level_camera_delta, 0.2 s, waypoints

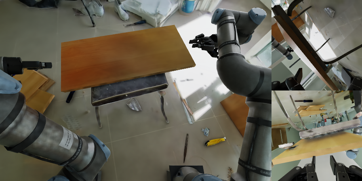R 321 557 571, -98 0 -17, 17 -22 -96, 36. L -403 552 412, 85 41 33, -53 72 45, 87. Camera 1027, 1 89 45, 100 -1 0

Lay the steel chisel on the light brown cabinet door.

R500501500500500499501 L498524502500500500501
